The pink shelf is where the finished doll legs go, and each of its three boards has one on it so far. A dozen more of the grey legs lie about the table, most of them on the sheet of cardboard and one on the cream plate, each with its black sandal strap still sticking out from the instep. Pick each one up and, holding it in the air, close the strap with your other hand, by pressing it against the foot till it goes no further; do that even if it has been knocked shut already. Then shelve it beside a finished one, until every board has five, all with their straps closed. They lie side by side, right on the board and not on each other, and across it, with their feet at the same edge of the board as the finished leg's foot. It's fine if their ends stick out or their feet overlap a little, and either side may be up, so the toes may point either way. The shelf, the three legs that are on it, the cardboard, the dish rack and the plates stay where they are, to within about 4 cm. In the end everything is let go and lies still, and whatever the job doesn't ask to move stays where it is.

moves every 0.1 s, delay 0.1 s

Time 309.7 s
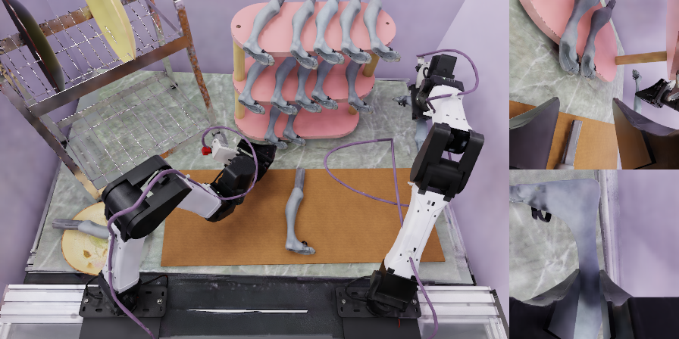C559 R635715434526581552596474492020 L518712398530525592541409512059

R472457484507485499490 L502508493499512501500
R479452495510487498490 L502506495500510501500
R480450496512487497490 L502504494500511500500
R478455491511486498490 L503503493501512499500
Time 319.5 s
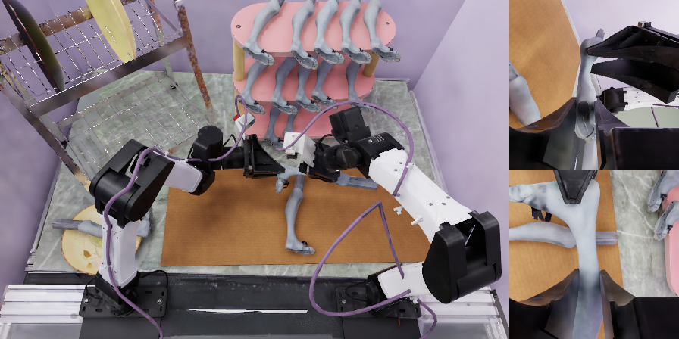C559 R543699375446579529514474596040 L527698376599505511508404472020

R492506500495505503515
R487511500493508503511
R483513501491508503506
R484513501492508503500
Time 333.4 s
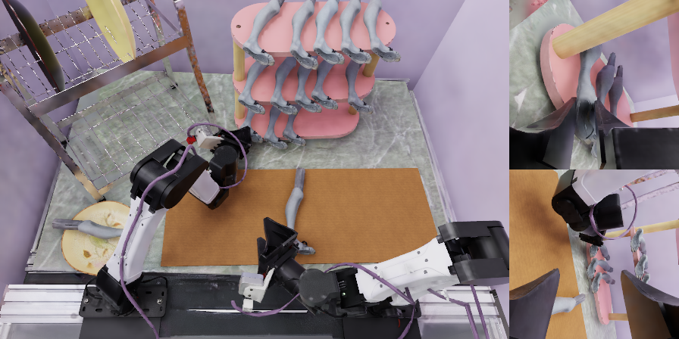C559 R511693332428511569516406532067 L502718423508504600547412500020

L498508503
L497507501
L497506501
L496505500
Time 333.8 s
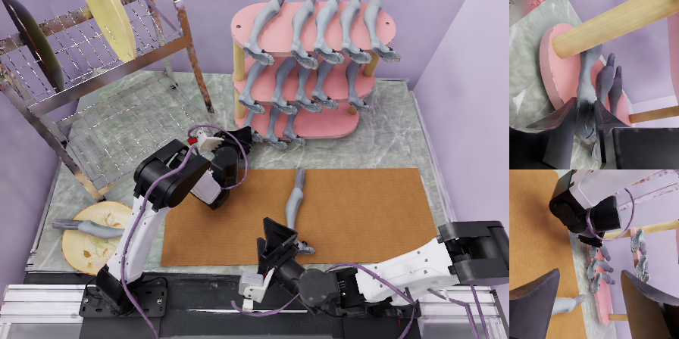C559 R511693332428511568516406532067 L502719424508503600546411499020

L496505500
L496505500
L496505500
L496505500
L496504500
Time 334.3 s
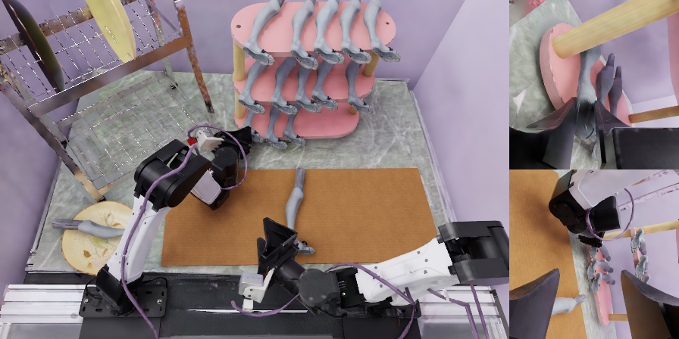C559 R511693332428511568516406532067 L502719424508503600545411498020

L497504500
L497504500
L498504499
L498504499
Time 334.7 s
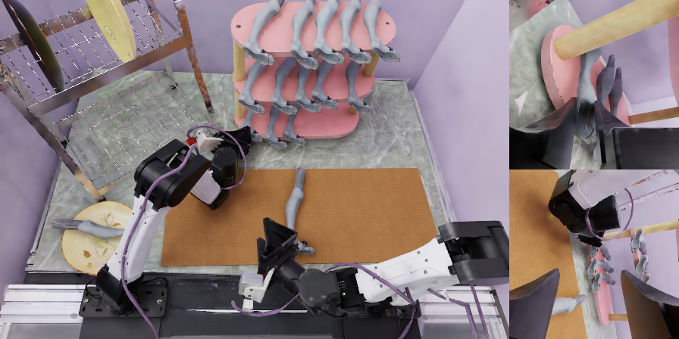C559 R511693332428511568516407532067 L501720424508502600545411499020

L499504499
L499504499
L499503499
L499504499
L499504499
L499503499
L499503499
L499503499
L499503499
L499503499
L499503499
L499503499
L499503499
L499503500
L500503500
L500503500499500501540
L500502500499500501540
L500502500499500501536
L502497501
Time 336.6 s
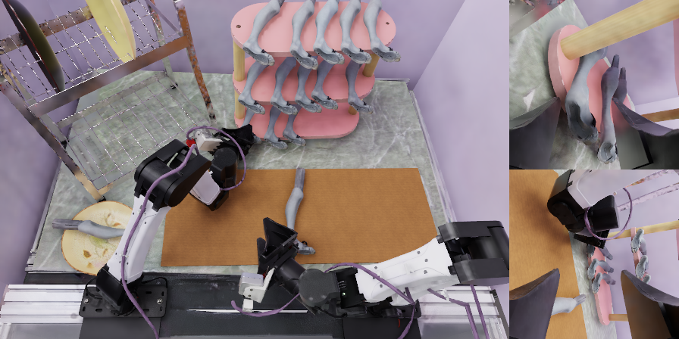C559 R511693332428511568516407532067 L501721424507504600546411500058

L502498501
L502498501
L502498501
L501504501495499501500
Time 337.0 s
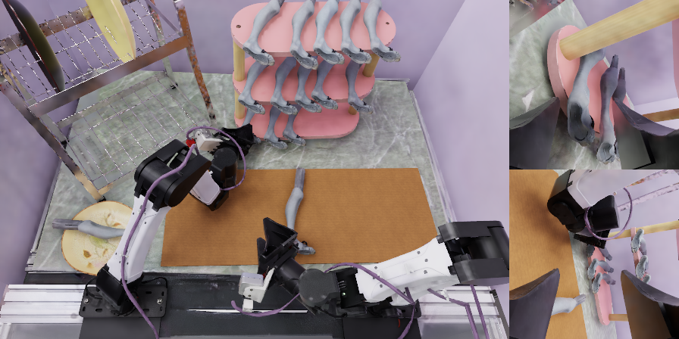C559 R511694332428511568516407532067 L501721424507504600545411500059

L501510502489498502500
L501511503486497503500
L502512503484496503500
L502508503487497502500
L503504502490497501500
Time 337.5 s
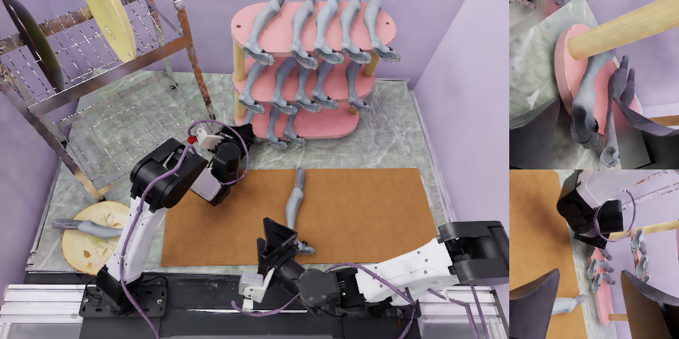C559 R511694332428511568516407532067 L500722425504513599548413510059

L503500495494498499500
L502497488496498498500
L502497478497498499500
L501497468497499500500
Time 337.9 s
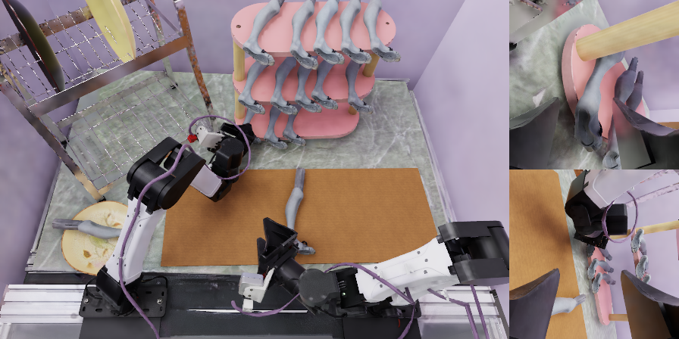C559 R511694332428511568516407532067 L500724425501519598548414516059

L506496457495502503500
L509496452493504505500
L509494459494504504500
L514478461493509506500
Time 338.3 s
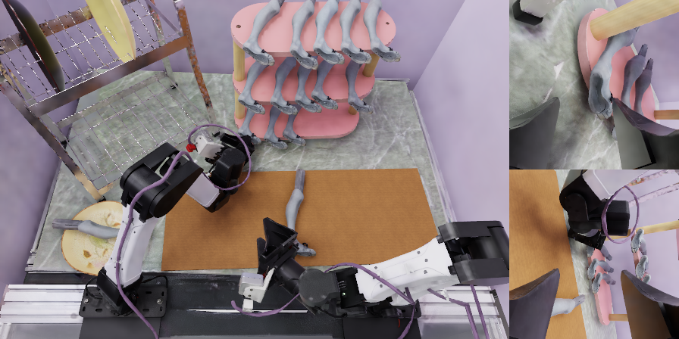C559 R511694332428511568516407532067 L499725414501525597553418520059

L517466460491513509500
L522458462490516510500
L527449468492517508500
L530465473490517509500
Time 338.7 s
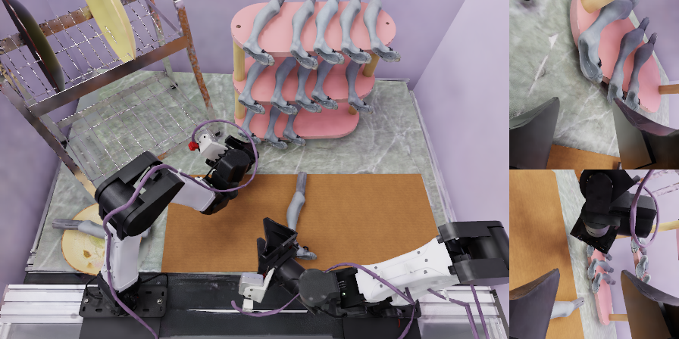C559 R511694332428511568516407532067 L503717403508534594562425522059

L533480477489517511500
L534492476487517512500
L533496474486518513500
L532495473485518513500
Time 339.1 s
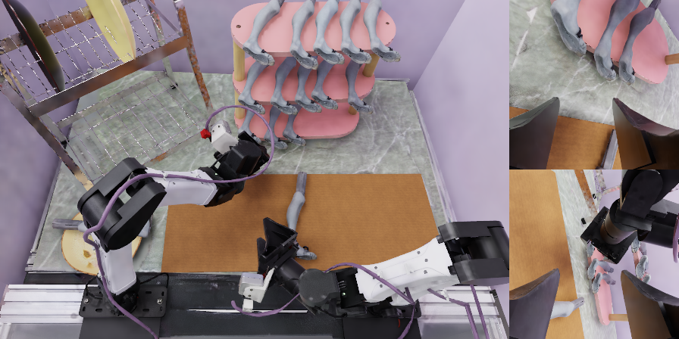C559 R511694332428511568516407532067 L510713397516547587574436521059

L531494473485518513500
L529496471485518514500
L527502469484518515500
L525509467482518516500
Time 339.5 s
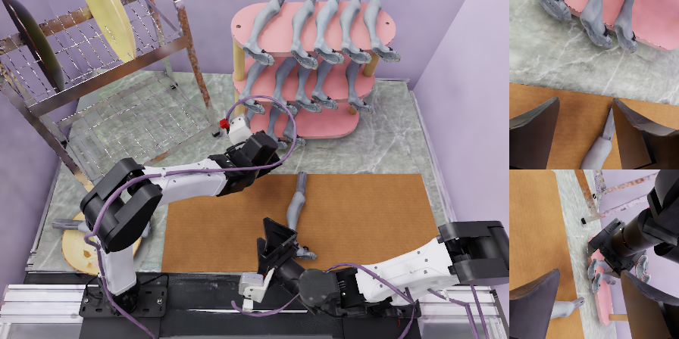C559 R511694332428511568516407532067 L518711391522561577584449517059

L523511466482518516500
L521510465482518516500
L521508464482518515500
L521506464482518515500
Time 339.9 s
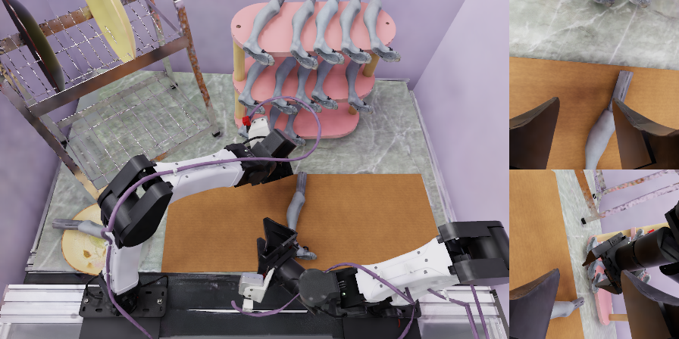C559 R511694332428511568516407532067 L524714383521576561593466510059

L520506463482518515500
L517507461482519515500
L515507459482519515500
L512507460483518514500
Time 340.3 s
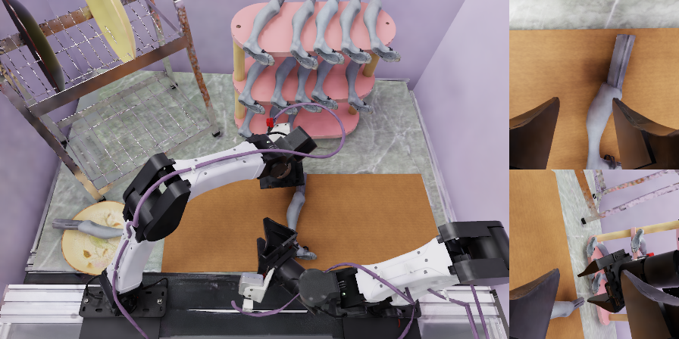C559 R511694332428511568516407532067 L529716375517588545598481499059

L510505463485516512500
L508503467487514510500
L505500476491509507500
L505499480492508505500
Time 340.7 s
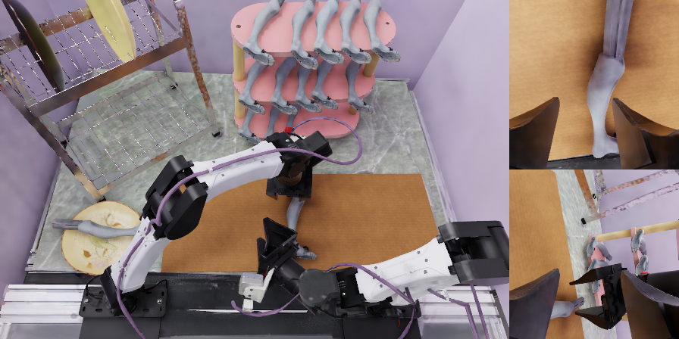C559 R511694332428511568516407532067 L532719366511595530599493487059

L505498482493507504500
L508498483494507503500
L509499483495506503500
L509499483495506503500
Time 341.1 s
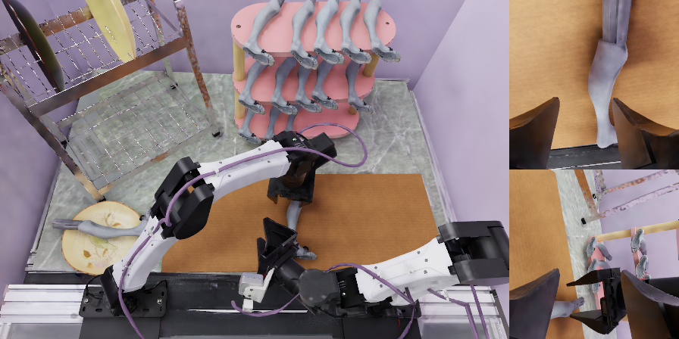C559 R511694332428511568516407532067 L532719363507597523598498482059

L509499483495506502500
L508498485495506502500
L507497488496504501500
L507496491498503499500
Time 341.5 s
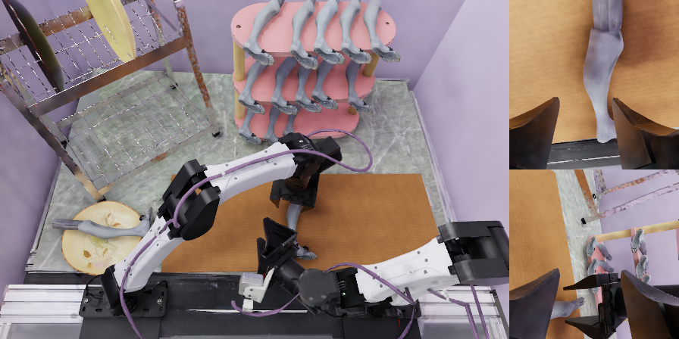C559 R511694332428511568516407532067 L533720360504598519597500477059

L506496492
L507496493
L506496493
L506496494
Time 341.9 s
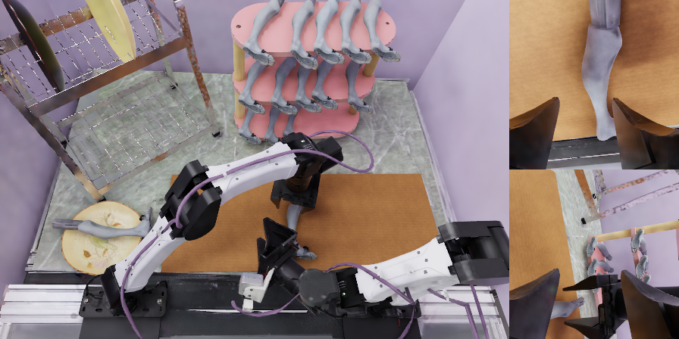C559 R511694332428511568516407532067 L533720359504598517597501476059

L505496496
L503496499
L501496501
L501497502
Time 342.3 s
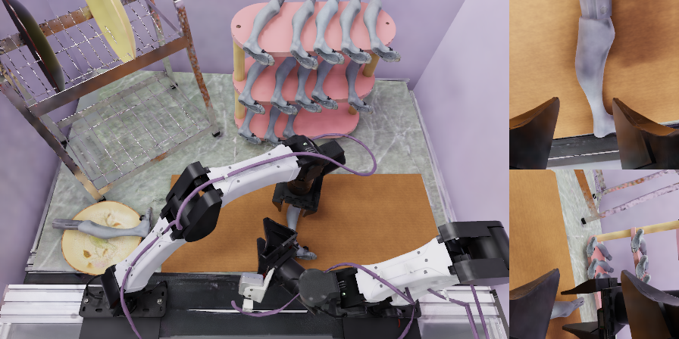C559 R511694332428511568516407532067 L534720357505599517597500475059

L500497502
L500497502
L500497502
L500497502
L500497501
L500497501
L500497501
L500497501
L500497501
L500497500
L500497501
L500497500
L500498500
L500498500
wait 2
L500502500
